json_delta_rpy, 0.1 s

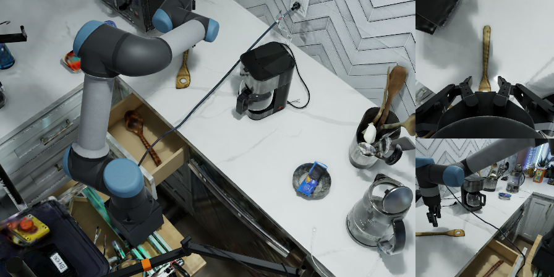R 562 352 106, 0 0 -100, 71 -71 -1, 64. Camera -310 -706 1645, 36 38 -85, 73 -69 0

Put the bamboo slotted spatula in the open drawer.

{"arm": {"position": {"x": -0.1, "y": 0.1, "z": -15.6}, "rotation": {"roll": -0.2, "pitch": -0.1, "yaw": -0.4}}}
